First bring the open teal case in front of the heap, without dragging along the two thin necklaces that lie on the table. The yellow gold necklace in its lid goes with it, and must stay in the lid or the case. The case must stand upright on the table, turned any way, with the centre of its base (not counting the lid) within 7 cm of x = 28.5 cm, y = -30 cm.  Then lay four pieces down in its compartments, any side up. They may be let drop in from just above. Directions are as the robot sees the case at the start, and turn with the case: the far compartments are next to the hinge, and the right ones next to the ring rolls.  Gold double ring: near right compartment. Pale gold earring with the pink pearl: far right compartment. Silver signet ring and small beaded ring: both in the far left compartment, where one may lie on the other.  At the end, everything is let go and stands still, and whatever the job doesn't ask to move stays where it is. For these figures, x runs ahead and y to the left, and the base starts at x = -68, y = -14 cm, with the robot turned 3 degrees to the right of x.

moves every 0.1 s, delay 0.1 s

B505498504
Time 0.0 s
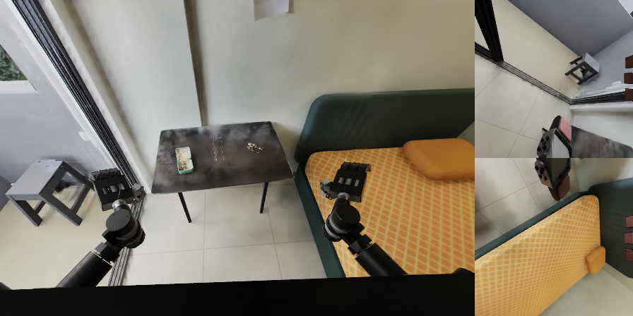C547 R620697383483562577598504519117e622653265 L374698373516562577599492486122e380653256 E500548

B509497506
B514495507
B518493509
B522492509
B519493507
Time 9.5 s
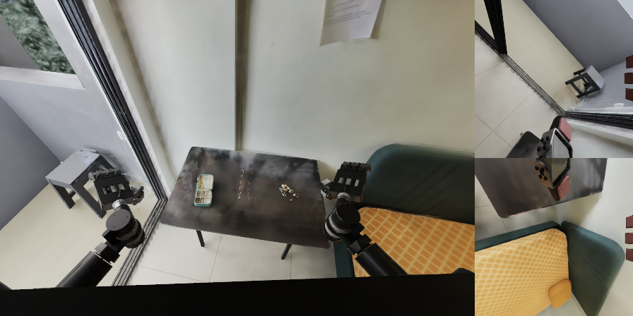C547 R620699383483562577598504518117e622655264 L375700375517562577599492485122e380655258 E500548

B521490509
B518491507
B519491508
B520491509
B521490509
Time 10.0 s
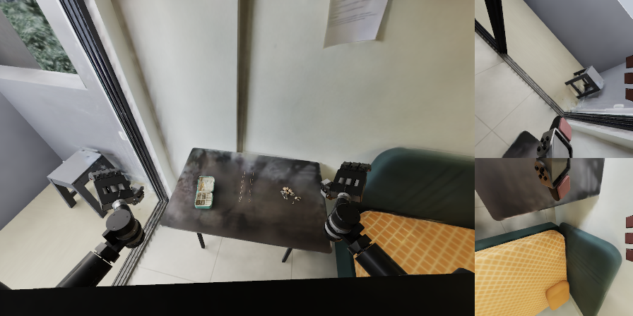C546 R618695383483562577598504518117e620652264 L373697374517562577599492485122e378651257 E500548

B518491507
B519491508
B519490508
B521490509
B518491507
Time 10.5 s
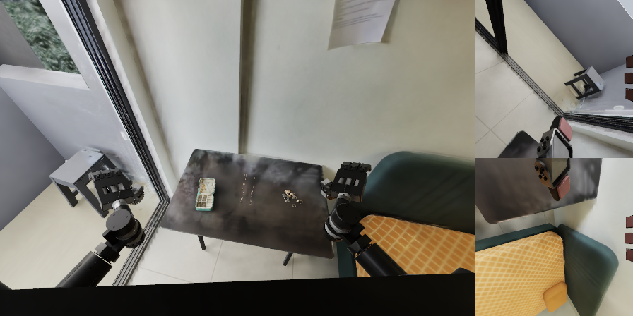C547 R622694385483562577598504519117e625650267 L377695375516562577599492486122e383650258 E500548

B519491508
B520491508
B521490509
B518491507
B519491508
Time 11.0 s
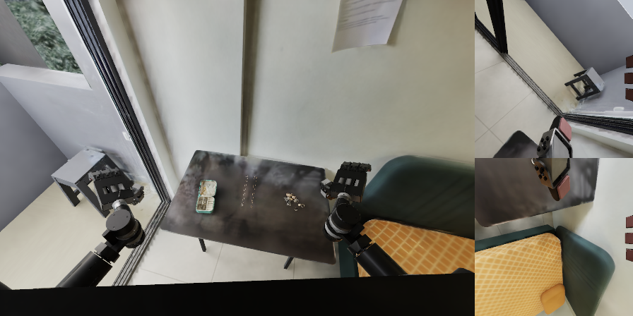C546 R618695382483562577598504518117e620651264 L373696375517562577599492485122e378651257 E500548

B519490509
B521490509
B518491507
B519491508
B519490508
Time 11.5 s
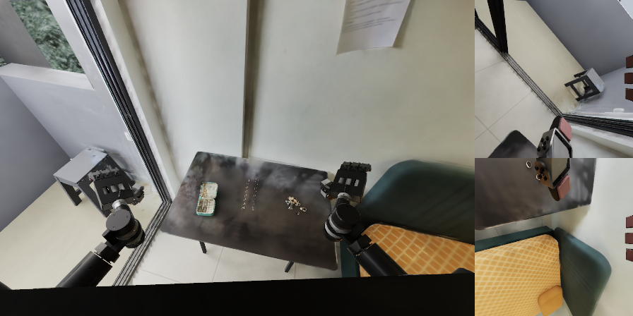C547 R621697383482562577598504519117e624653265 L375698372516562577599492486122e382653255 E500548

B521490509
B518491507
B519491508
B519490509
B521490509
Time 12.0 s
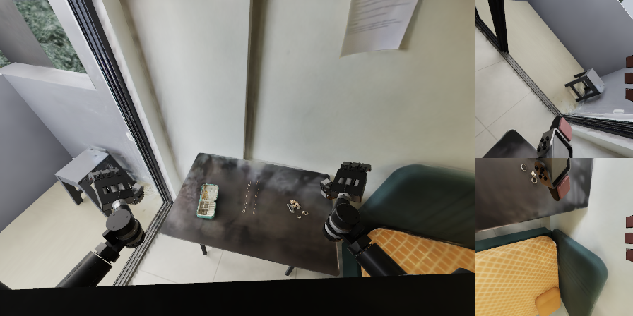C547 R619696380483562577598504518117e621652261 L373697370516562577599492486122e379652253 E500548

B518491507
B519491507
B519491508
B521490509
B518491507
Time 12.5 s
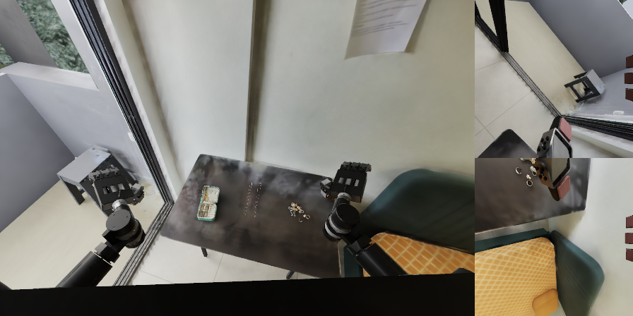C546 R616693383483562577598504518117e618649264 L371694375517562577599492485122e376649258 E500548

B519491508
B520491509
B521490509
B518491507
B519491508
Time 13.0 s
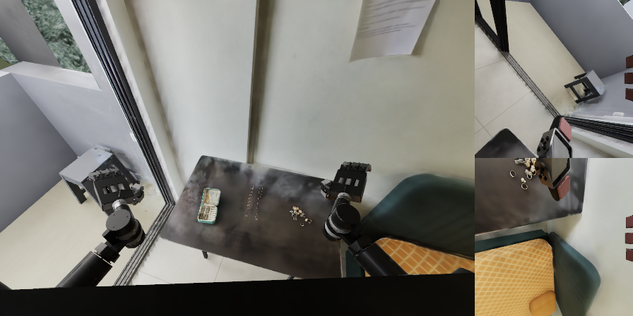C546 R622694384484562577598504517117e623650265 L376695377517562577598492485122e381650260 E500548

B520491508
B521491509
B519492507
B519492508
B520492508
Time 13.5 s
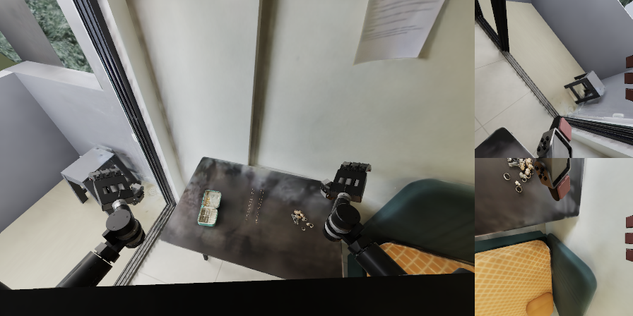C547 R618696384483562577598504518117e620652265 L372698375517562577599492485122e378652258 E500548

B521492509
B518493507
B515494505
B511496504
B508497502
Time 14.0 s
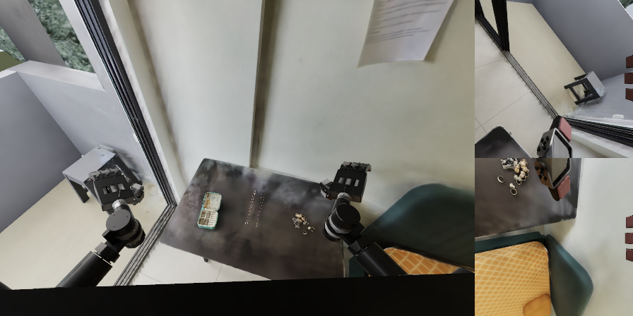C546 R618694384483562577598504518117e621650265 L373695375516562577599492486122e379650257 E500548

B507498502
B506499501
B506499501
B506499501
B506499500
Re512497509 B506499500
Re523493518 B506499500
R501498502e526490522 B506499500
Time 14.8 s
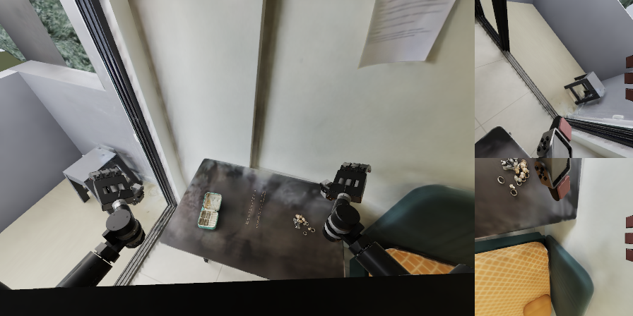C546 R618695383483562577598505518117e624649267 L373695375517562577599492486122e379650257 E500548

Re526488525 B506499500
R503500500e527485528 B506499500
R505501498e527481532 B505499500
R506502497e527478534 B505499500
R507502497e525476536 B505499501
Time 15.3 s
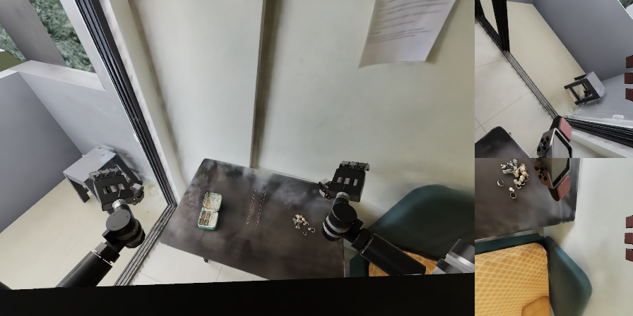C546 R617694384482561577598505519117e633644278 L373695375517562577599492485122e379650257 E500548

R508502497e521475536 B505499500
R509502497e517483526 B505499500
R509502497e513491517 B505499500
R507503496e512495514 B505499500
R505501497e511498513 Le498510499 B505499500
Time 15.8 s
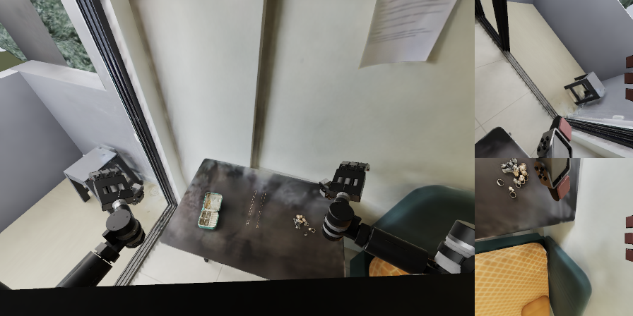C546 R617694384482561577598505519117e638639287 L373695375517562577599492485122e379651257 E500548

R503503498e508501509 L500502500 B505499500
R502500499e507501507 B505499500
Re508504507 Le497511499 B505499500
Re506505505 B505499500
Re506504504 L500498500 B505499500
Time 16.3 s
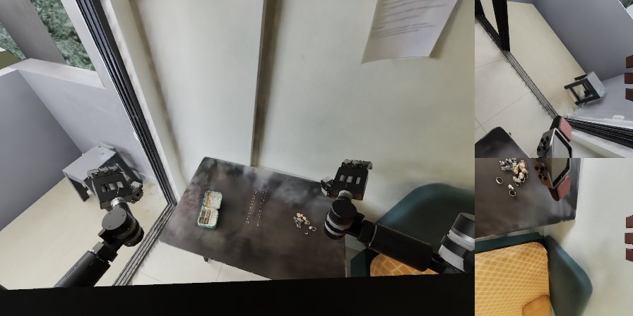C546 R618687382483562577598504518117e639632287 L372688374517562577599492485122e377647256 E500548

R500498499e507506505 L500497500e498512499 B505499500
Re505506504 B505499500
R500498500e505504504 L500497500 B505499500
R500497500e506506505 L500497500e497511500 B505499500
Re505506504 B505499500
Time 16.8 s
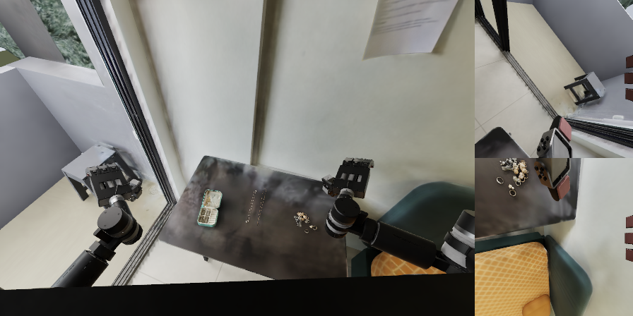C549 R618696379483562577598504518117e642643286 L373697369516562577599492486122e378658252 E500548

R500498499e505504504 L500497500 B505499500
R500497499e506506505 L500497500e498512499 B505499500
Re505506504 B505499500
R500497500e505504505 L500497500 B505499500
R500497500e506506506 L500497500e498512500 B505499500
